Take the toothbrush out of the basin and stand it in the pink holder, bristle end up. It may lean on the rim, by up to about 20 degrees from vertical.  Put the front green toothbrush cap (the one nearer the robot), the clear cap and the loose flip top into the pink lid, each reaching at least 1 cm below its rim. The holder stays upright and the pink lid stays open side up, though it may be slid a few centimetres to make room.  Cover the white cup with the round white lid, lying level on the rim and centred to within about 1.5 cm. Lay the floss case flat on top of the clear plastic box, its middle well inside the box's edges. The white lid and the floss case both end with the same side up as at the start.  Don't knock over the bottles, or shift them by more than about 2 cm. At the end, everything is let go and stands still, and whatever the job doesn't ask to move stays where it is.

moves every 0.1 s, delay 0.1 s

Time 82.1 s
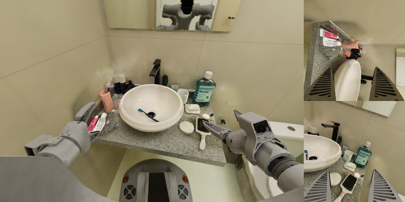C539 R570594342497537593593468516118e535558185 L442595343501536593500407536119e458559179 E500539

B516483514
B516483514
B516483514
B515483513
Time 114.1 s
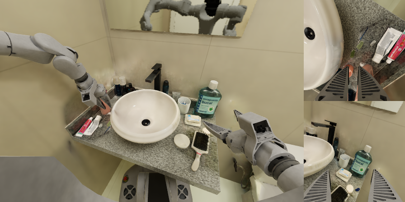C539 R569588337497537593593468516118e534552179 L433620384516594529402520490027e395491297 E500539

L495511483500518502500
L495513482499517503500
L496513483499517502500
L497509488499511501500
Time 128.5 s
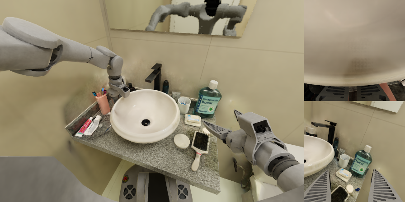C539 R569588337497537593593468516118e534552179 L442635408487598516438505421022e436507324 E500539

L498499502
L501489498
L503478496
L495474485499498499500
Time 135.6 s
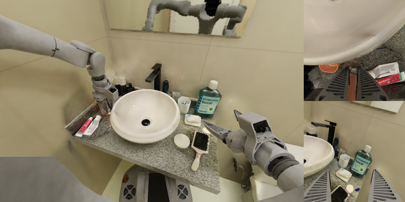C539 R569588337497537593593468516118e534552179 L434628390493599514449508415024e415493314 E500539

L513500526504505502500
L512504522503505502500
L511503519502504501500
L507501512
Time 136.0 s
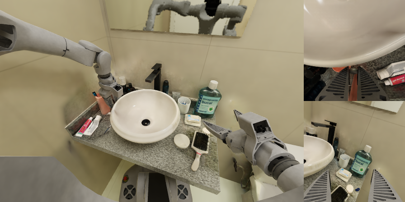C539 R569588337497537593593468516118e534552179 L439627400493598519444512418024e419495317 E500539

L506501510501502501500
L505501511502502501500
L505501510502502501500
L504501508
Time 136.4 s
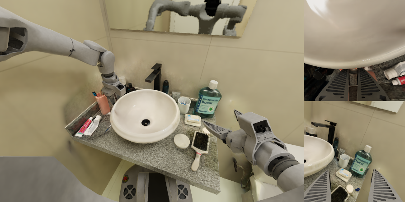C539 R569588337497537593593468516118e534552179 L441628403493598521442513420024e423497319 E500539

L503501507501502501500
L502501505
L502500505
L502500505
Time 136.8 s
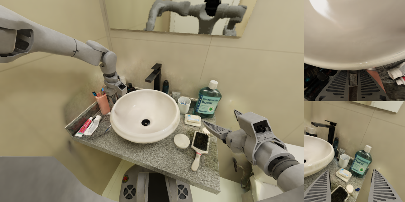C539 R569588337497537593593468516118e534552179 L443628406493597522440514421024e425498319 E500539

L502501504501501501500
L502501503
L500501502
L498500502
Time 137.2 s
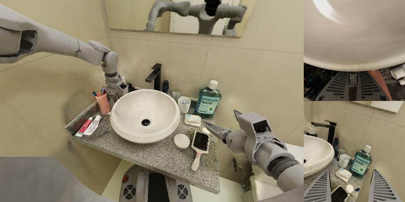C539 R569588337497537593593468516118e534552179 L444628407493597523440514422024e426498320 E500539

L498500501
hold
hold
L499506502
L498511503
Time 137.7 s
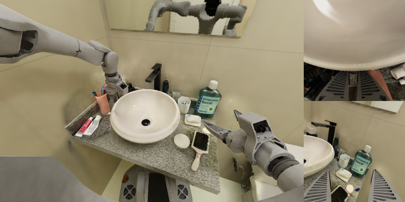C539 R569588337497537593593468516118e534552179 L443629408492597523440514421024e427499320 E500539

L499512503
L499508502
L500507501
L499506502
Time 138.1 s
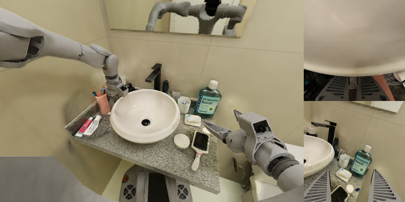C539 R569588337497537593593468516118e534552179 L443632409492597523440514421024e428502321 E500539

L499506502
L500505501
L500505501
L499505502
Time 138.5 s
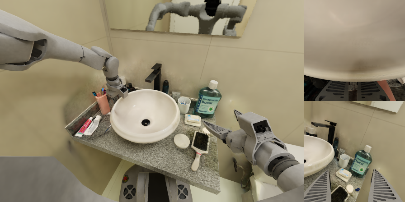C539 R569588337497537593593468516118e534552179 L443635409492597523440514421024e429503322 E500539

L500504501
hold
hold
hold
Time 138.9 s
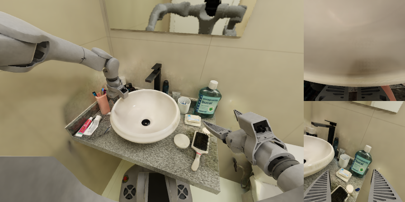C539 R569588337497537593593468516118e535553180 L443636409492597523440514421024e429504322 E500539

hold
R500503504499495498460 L499499501500500500514
R499507507498490495460 L499499501500500500507
R497508512497486494463e549540511
R496509514497483493487e560543517
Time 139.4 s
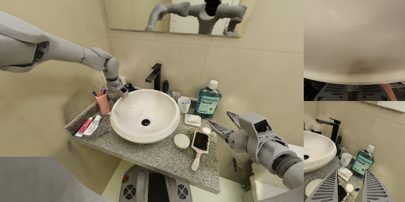C539 R570592339486541590588463531064e546564184 L443635410492597523440514422031e430504322 E500539

R495509515497481491494
R496509515497482491500
R496509515497482491500 L501489497
R497509515497482492500 L502478494
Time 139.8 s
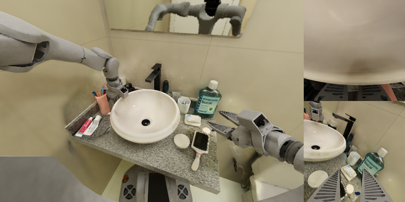C539 R569596343471548583574456552061e565576193 L444634409493597523439514422031e428502321 E500539

R498508515498482492500 L494473486500499499500
R498508515498483491500 L487475478499498499500
R499504510499489494500 L488482484499497499500
R500502508499490495500 L487489482499497498500
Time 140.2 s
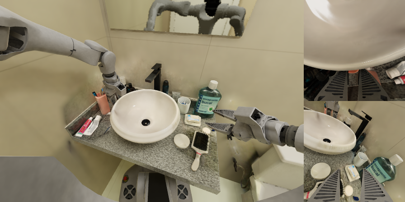C539 R568600348459555573556452567061e584581206 L441625403493597522440514421031e420495317 E500539

R499506508498488494500e542494521 L482494472497496498500
R500506509498488493500e545489521 L481494471497496498500
R502506508498488493500 L483493471498496498500
R501506508498487493500 L482494468498496497500
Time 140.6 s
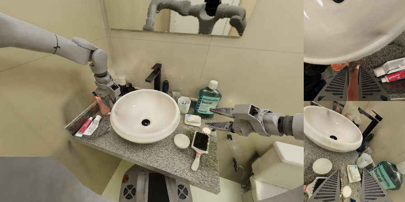C539 R567603350452561564541451577061e598578214 L435624392495598519443512419031e411491311 E500539

R502505509499488493500e536484523 L483494471498496498500e471496477
R500506508498488493500e539478522 L483494471498496498500
R501509506497488492500 L485495468498496497500
R501506506498488493500 L485495470498497498500
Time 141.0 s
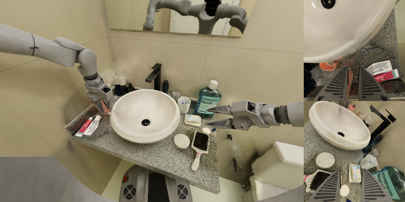C539 R568607353449568553522451584061e611572224 L429622379497599515447511416031e401489302 E500539

R501506508498486492500e531474530 L486494473498497498500
R502508509498484491500e535465536 L487495473498497498500
R506510509498483489500 L492497484
R507508510498483488500 L497498495
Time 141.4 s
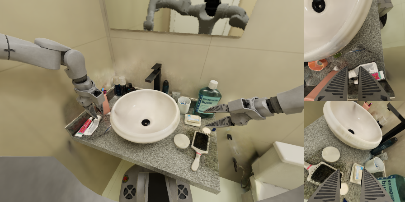C539 R567612355447576538498454589061e621562238 L425620369499599513449511414031e394489295 E500539

R507505511498483488500e521464544 L498499498
R508503512499483489500e516466544 L498500498
R511501514500483488500 L498501498
R510497516501483488500 L498501498
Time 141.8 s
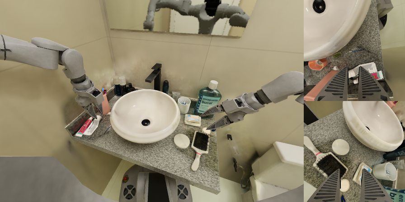C539 R568619355452585519469462587061e626553254 L425620369499599513450511414031e393489293 E500539

R510494520502484489500
R506495518501484490500
R504498515501483490500e495486540
R507497516502483490500 Le503495502
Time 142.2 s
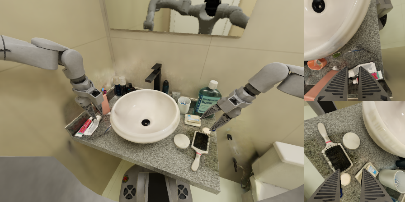C539 R570624355462593505443473577061e624552269 L424620369499599513450511414031e393489293 E500539

R512492520503484489500 Le504495502
R510495517502484488500 L504497504
R509493519503484489500 L502500501
R508494517502485490500
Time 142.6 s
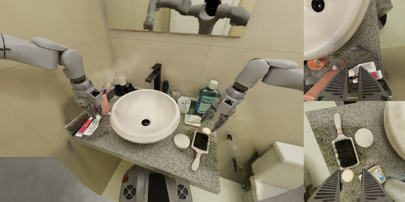C539 R574627358478597497423484561061e622544281 L424620369499599513450510414031e394488294 E500539

R504494512502490493500
R503492513503492494500
R505502504500491494500
R504500505500492494500
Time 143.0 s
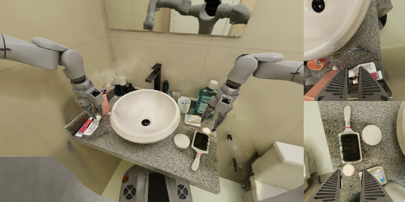C539 R576628360488599495414492550061e620539289 L424620369499599513450511414031e394488294 E500539

R504499505501493495500
R503499505501493495500
R504503501500493495500
R504501504500493495500
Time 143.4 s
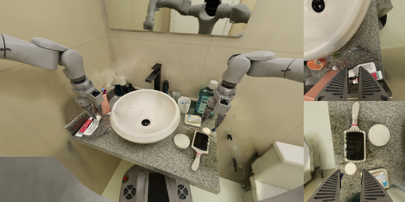C539 R577629360495600494409498541061e618537293 L424620369499599513450511414031e394488294 E500539

R504501502500495496500e497489508
R501498504
R499494507
R500498502
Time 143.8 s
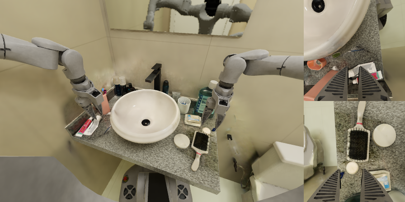C539 R578630360499600494407501537061e618534295 L424620369499599513450511414031e394488294 E500539

hold
hold
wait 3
R499510500
R499518500
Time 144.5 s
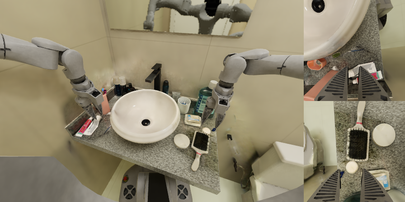C539 R578630361499600495407501537061e617534295 L424620369499599513450511414031e394488294 E500539

R499516497
R500514497e500495503
R500514498e500492503
R499505507
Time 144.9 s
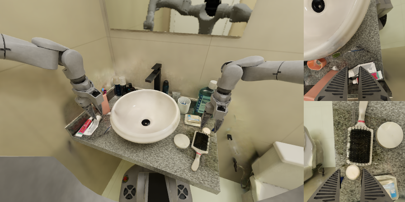C539 R578638359499600493407502537061e617535295 L424620369499599513450511414031e394488294 E500539

R499506504
R500505500
R500506498
R500507498e500492503
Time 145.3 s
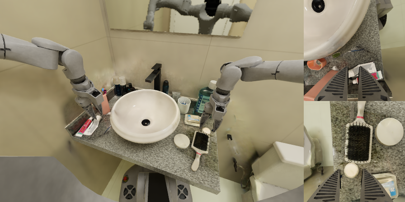C539 R578639361499600494407501537061e617534296 L424620369499599513450511414031e394488294 E500539

R500508498e500491504
R497499507
R498502503
R499504500
